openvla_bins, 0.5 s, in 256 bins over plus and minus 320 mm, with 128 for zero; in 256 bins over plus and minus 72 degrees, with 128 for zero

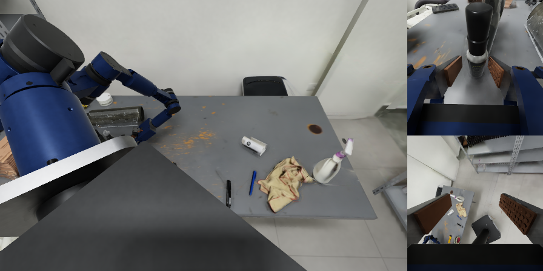R 574 187 -25, 38 14 92, 25 94 -25, 75. L -386 41 1008, -77 50 39, -19 -77 61, 46. Base. Head 40 51. Camera 871, -1 -62 -78

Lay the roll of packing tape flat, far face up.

128 128 128 128 128 128 255 137 122 123 128 128 128 157 128 128 128 128 128
